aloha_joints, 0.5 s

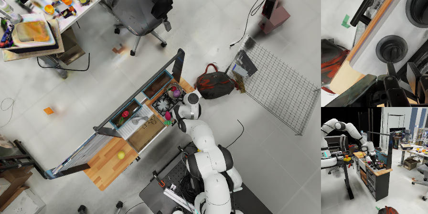R joints -28 62 -6 -84 9 156 14, 615 -403 78, 14 -11 -98, 78 62 4, 21. Camera 509 -46 1499, 14 -12 -98, -66 -75 0
[-0.481, 1.081, -0.110, -1.464, 0.151, 2.730, 0.244, 0.24]

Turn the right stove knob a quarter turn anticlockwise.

[-0.485, 1.168, -0.112, -1.383, 0.167, 2.726, 0.266, 0.24]
